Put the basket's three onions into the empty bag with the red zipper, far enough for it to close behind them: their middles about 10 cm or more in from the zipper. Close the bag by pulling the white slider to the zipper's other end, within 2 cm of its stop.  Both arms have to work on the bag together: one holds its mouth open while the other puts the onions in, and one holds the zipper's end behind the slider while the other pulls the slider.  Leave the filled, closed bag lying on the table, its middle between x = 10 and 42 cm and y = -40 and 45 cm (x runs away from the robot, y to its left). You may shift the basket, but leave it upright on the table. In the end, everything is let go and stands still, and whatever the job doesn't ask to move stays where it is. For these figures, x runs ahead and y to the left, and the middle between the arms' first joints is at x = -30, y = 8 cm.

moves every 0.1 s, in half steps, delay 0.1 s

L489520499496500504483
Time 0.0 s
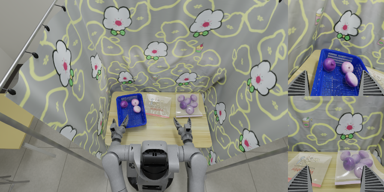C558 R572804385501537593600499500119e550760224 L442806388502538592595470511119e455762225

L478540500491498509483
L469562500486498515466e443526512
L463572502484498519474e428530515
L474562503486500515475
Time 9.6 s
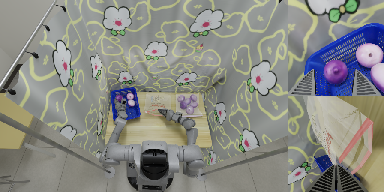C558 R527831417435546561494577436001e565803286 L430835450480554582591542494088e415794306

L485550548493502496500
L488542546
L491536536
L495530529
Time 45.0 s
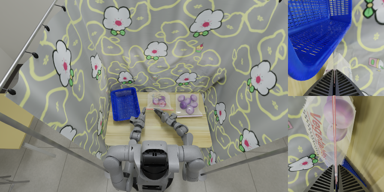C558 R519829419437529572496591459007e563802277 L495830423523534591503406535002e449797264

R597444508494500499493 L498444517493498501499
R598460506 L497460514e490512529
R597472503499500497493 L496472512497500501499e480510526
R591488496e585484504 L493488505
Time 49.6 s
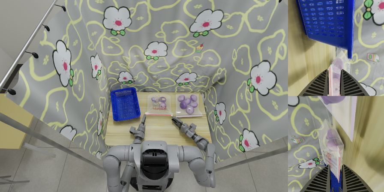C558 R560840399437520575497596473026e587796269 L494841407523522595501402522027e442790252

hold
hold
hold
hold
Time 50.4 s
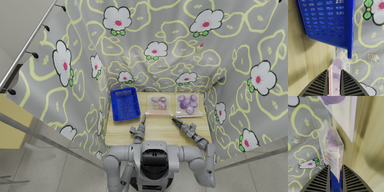C558 R560840399437520575497596473026e587796269 L494841407523521595501402522027e442790252

done
